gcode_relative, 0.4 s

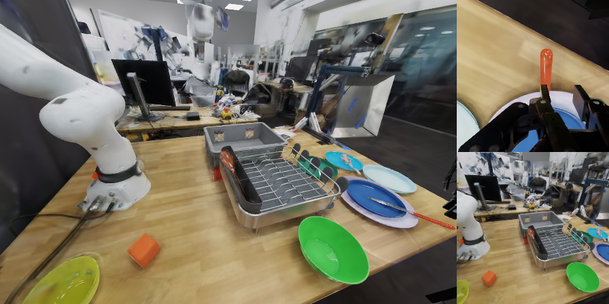R 335 -181 99, 1 1 -100, -45 89 0, 32. Camera 272 552 469, 80 -25 -55, -28 -96 2

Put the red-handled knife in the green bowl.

G91 G1 X0.4 Y0.2 Z0.5 A0.2 B0.0 C0.0 S31.1
